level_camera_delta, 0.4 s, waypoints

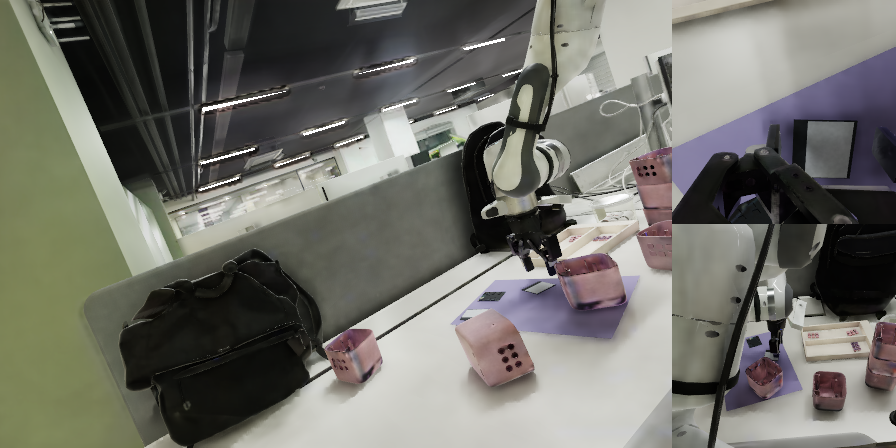R 423 360 836, 0 100 0, 21 0 -98, 66. Camera 399, -3 7 100, 93 36 0

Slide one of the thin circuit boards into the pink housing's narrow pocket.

R500532496500500500499
